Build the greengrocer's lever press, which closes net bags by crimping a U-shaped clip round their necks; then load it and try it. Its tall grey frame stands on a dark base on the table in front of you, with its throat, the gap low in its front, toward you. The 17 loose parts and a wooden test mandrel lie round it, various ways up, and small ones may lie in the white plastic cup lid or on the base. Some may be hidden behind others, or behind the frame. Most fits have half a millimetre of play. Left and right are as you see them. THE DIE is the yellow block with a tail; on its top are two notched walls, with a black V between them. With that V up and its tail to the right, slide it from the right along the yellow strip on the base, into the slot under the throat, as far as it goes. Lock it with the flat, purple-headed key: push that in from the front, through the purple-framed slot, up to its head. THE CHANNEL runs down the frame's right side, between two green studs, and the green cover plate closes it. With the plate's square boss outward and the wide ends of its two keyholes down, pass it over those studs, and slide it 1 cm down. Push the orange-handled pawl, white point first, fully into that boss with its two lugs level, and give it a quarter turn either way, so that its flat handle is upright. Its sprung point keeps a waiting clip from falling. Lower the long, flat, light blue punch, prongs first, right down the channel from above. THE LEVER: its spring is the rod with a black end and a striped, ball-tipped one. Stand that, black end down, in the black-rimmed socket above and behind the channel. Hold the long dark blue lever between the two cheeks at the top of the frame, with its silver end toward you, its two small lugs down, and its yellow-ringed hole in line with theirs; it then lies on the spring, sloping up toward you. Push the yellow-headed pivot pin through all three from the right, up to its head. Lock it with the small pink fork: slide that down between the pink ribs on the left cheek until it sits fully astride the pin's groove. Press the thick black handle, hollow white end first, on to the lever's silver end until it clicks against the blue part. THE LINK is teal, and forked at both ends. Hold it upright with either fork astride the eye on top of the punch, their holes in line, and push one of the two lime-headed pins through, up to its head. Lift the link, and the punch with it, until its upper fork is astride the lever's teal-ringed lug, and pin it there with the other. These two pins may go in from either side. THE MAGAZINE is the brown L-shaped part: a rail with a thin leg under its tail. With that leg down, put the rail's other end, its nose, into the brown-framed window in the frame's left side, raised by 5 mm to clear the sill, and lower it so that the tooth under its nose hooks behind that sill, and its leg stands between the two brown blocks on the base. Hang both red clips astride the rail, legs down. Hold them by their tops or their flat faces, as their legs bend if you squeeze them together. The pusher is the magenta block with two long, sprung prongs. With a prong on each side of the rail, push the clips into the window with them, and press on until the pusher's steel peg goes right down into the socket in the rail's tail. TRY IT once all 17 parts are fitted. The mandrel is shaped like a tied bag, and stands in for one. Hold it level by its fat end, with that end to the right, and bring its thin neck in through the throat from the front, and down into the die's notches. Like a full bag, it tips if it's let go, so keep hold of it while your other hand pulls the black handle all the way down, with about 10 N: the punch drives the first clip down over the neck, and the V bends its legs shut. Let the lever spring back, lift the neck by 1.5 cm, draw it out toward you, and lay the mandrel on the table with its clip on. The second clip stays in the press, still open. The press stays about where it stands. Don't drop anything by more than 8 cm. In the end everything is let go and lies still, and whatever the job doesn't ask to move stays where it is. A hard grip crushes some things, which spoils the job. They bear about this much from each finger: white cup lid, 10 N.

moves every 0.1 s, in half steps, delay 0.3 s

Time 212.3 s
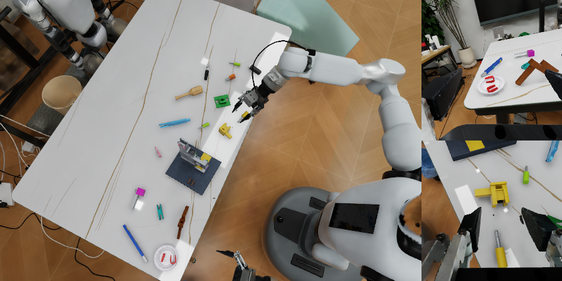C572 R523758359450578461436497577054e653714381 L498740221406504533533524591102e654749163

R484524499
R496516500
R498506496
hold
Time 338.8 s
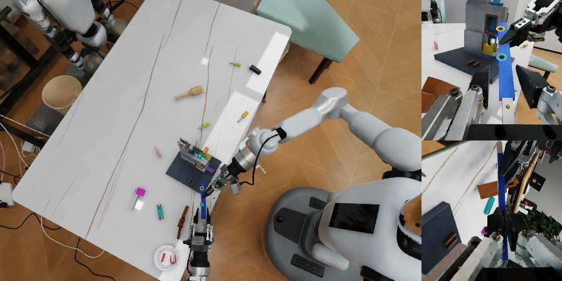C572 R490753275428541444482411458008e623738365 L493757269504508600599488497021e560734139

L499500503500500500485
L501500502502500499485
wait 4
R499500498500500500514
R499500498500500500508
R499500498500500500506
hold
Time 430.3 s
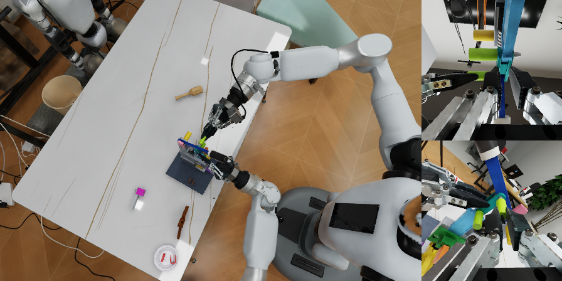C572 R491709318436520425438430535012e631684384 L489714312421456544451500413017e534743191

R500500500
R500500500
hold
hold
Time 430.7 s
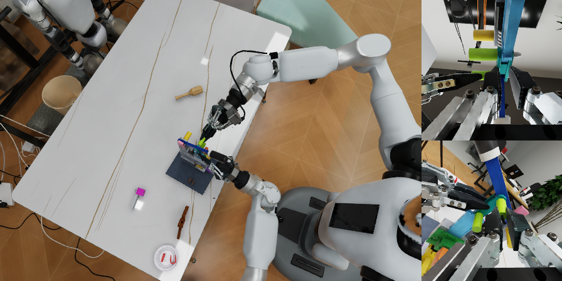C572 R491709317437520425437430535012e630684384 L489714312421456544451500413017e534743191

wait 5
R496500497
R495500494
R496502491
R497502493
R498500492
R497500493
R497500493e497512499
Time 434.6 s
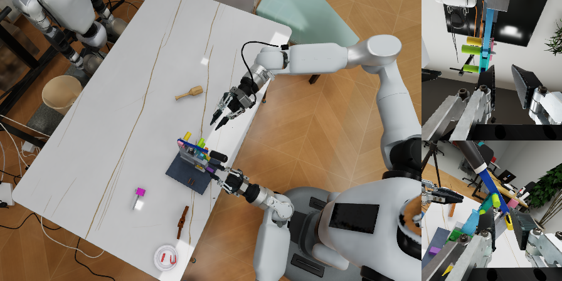C572 R503704331434503425432456558031e644689386 L493726294414477545450521416029e542743172

R541530520433510466516 L483554386515508453507e559400360
R540532514433510468523e539490497 L491564393513508454510e569392376
R538532510436510469516e536484496 L495568398514508455507
R537532509436508469522 L491568418511506459510
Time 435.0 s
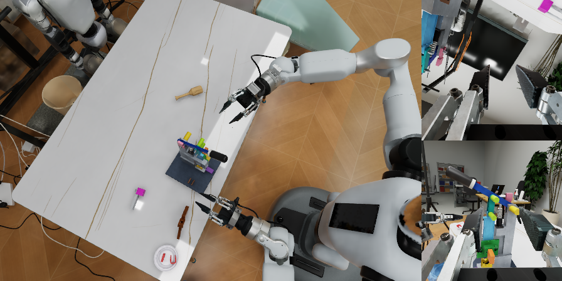C572 R513709339425482437434515574059e656691385 L488740266414509550460551423041e552724141

R536530509433510468516 L487566435510504460507
R535534508433510468510 L473554475509504467500
R533532504434510469500 L458544500505502478500
R533534504437508470500e530484492 L462522514504500489500
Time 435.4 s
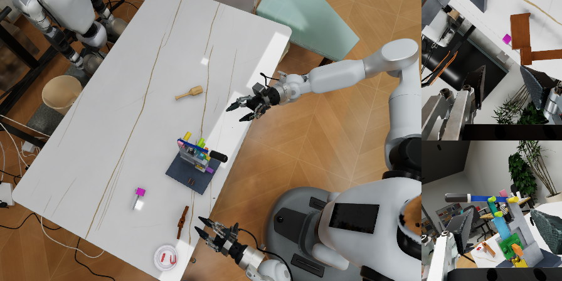C572 R518714343416474452446556563082e663690384 L487753253422528556474567430052e560708127

R533534504436508469500e531482492 L470510512
R532528507434510469500 L486502507e503526505
R533528504434510469500 L494500501e506514499
R533530504437510470500
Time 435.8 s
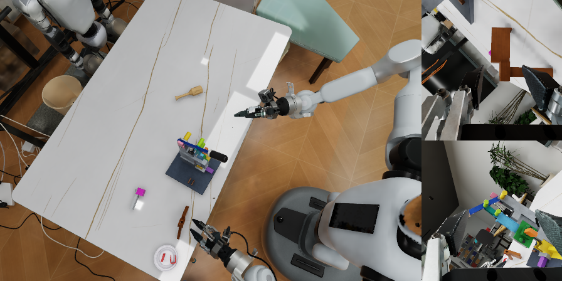C572 R524722346407476472468590530085e671689382 L481759254426535557480570432052e561706126

R532528507438510472500
R529524506446508475500
R526516512448510480500
R521516503445508482500e640756326
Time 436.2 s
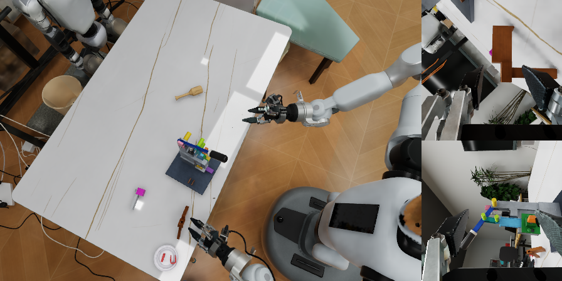C572 R531729349401488488490599487085e684693375 L480759254426534557480570432052e561709127

R516508488445504487500e590780290
R514496487459502493500e528726309
R516494501473504495500e490662341
R511494510486504498500
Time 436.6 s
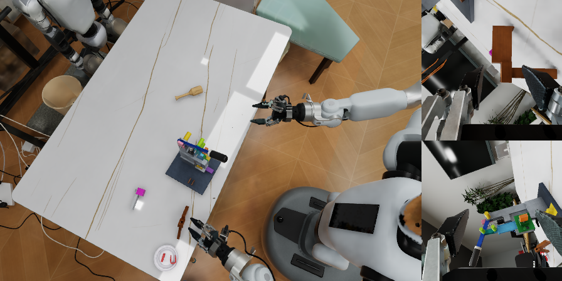C572 R536736353400502496503591459085e703718354 L480759254426534557480570432052e561709127

R507494510493502499500
R504498503e486530467
R501496502e493516481
hold
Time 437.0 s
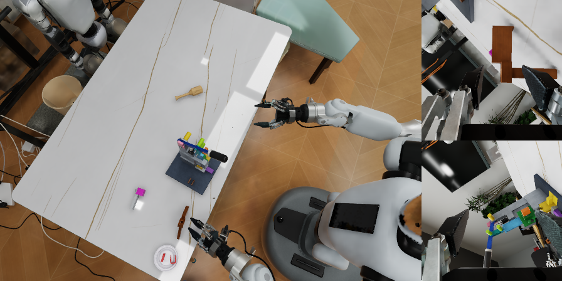C572 R539736353400505497506585447085e704745330 L480759254426534557480570432052e561709127

hold
hold
hold
hold
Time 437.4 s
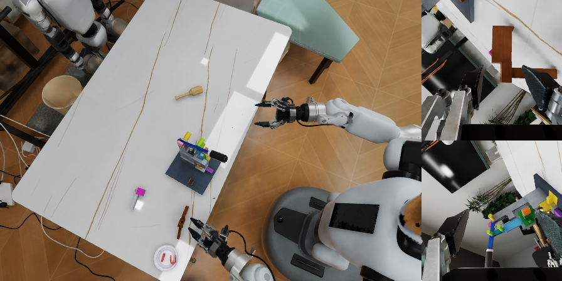C572 R539735354400505497505584447085e703747327 L480759255426534557480570432052e560711128

hold
L487508511
L475514523497502499500
L467516525
L464512522
L473512517
L479508512
L489504505500500500460
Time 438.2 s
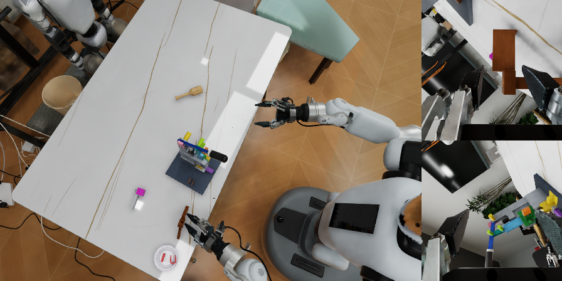C572 R539735354400505497505584447085e703748327 L474762260426535558480570431052e558716131

L494500501500500500460
L498498501501500502460
L500498500501500502471
L500498500500500500471
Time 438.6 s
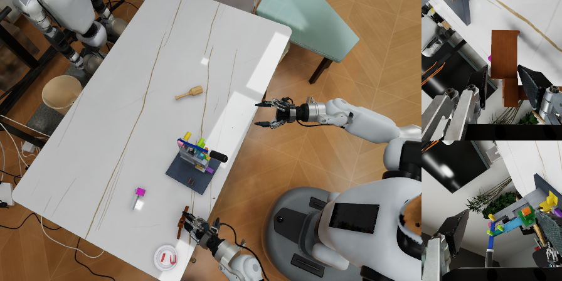C572 R539735354400505497505584447085e703748327 L472763261426536558480570431031e557719133

L500498500500500500471
hold
hold
hold
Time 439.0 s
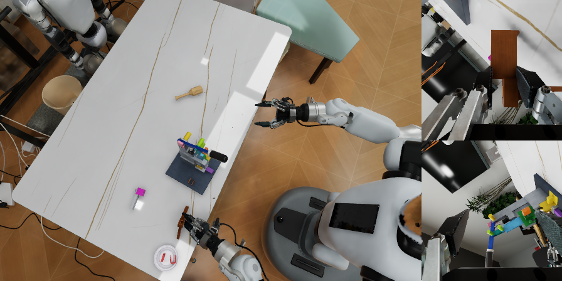C572 R539735354400504497505584447085e703748327 L472763261426536557480570431031e557719133

hold
L500482500
L500466500
L501438526515506495490
L505424551531510490490
L509434584548514484490
L517456614558518477490
L513484605557518475490
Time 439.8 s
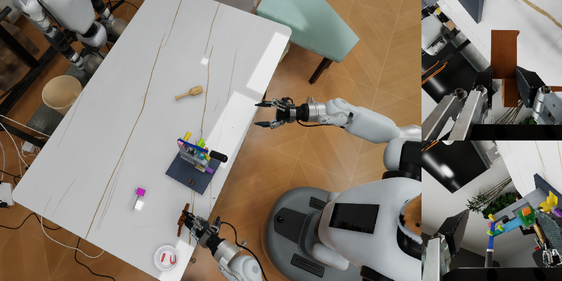C572 R539735354400504497505584447085e703748327 L474752268432530567481581444031e556722135

L501492586555516476490e506590555
L498504565545512478490e512580552
L501508553536508483490
L504508536518502491490
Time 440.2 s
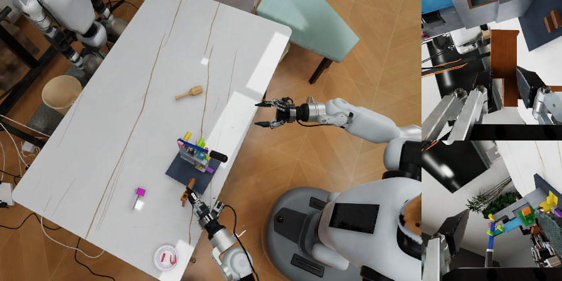C572 R539735354400504497505584447085e703748327 L478747288445512583490597480031e555732142

L508506525
L506500513
L503496505
L501496502
